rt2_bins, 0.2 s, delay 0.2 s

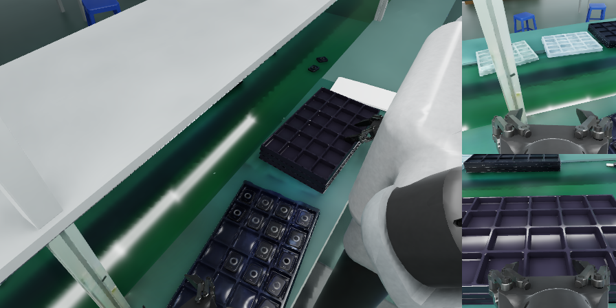R 194 -474 64, 76 -4 -65, -5 -100 0, 89. L 300 333 220, 79 -21 -57, -28 -96 -3, 89. Camera 74 453 826, 39 -57 -72, -83 -56 0

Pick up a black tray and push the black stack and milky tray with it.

0 128 129 124 128 128 129 0 128 128 128 128 128 128 0
